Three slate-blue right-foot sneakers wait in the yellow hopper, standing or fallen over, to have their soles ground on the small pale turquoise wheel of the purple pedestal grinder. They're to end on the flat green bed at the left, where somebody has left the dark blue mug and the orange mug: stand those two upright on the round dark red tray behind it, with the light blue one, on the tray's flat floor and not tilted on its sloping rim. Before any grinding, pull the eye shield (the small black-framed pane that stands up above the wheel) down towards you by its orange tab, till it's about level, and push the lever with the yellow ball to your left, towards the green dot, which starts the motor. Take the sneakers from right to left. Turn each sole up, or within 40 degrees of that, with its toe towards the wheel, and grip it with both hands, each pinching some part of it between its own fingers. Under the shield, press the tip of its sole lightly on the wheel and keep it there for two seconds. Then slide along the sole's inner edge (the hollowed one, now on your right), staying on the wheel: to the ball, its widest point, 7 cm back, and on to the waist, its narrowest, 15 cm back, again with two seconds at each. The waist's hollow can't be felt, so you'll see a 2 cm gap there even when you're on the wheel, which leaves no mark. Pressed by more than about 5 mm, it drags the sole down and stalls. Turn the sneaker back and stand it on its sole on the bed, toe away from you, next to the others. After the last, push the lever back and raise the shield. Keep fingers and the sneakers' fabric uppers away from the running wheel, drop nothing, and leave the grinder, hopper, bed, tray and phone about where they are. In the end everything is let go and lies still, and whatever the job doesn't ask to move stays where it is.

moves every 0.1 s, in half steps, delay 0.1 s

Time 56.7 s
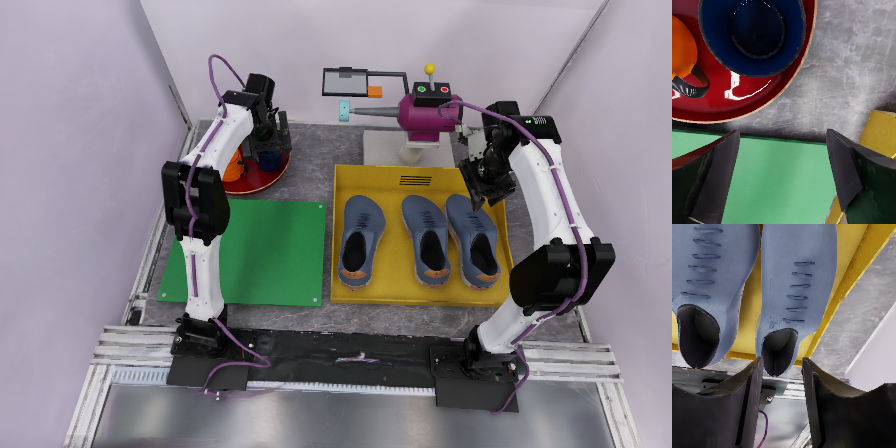C560 R587674368507597524594486530025 L457694419503590544598487518080

R500500500500500500484 L500500500500500500500
R500500500500500500500 L500500500500500500500
R514502501501510502500 L500496512505504501500
R505494497
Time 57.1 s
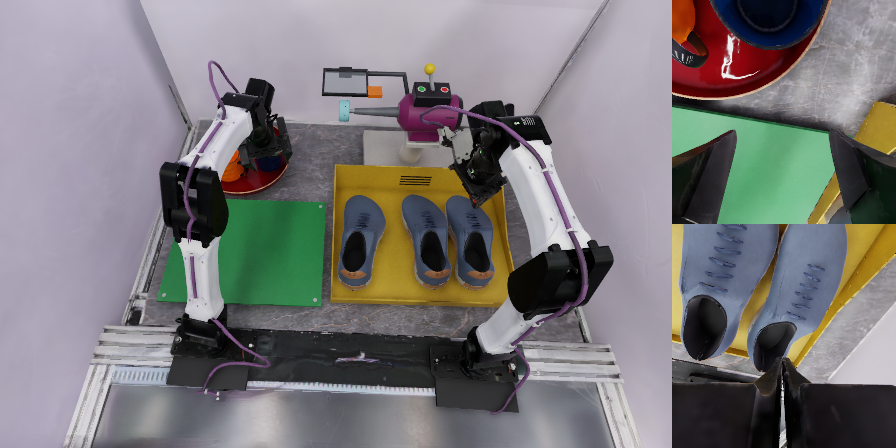C560 R583673368506597524590484541000 L456695414502592539596487525083

R503488494
R504486495
R506486494
R506484494
